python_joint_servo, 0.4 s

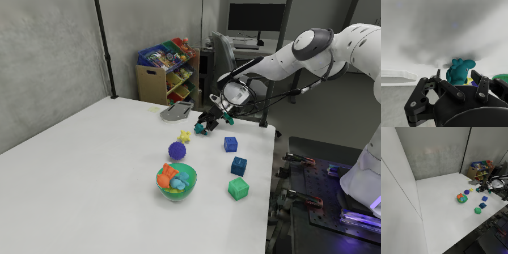R joints -64 81 33 -71 25 138 -113, 640 -334 20, 54 54 -64, -66 75 7, 83. Camera 355 572 641, 29 -79 -53, -94 -35 0
arm.servo_j([-1.108, 1.407, 0.579, -1.242, 0.429, 2.403, -1.971])
arm.gripper.move(0.083)

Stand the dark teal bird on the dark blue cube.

arm.servo_j([-1.108, 1.408, 0.576, -1.240, 0.429, 2.403, -1.966])
arm.gripper.move(0.079)
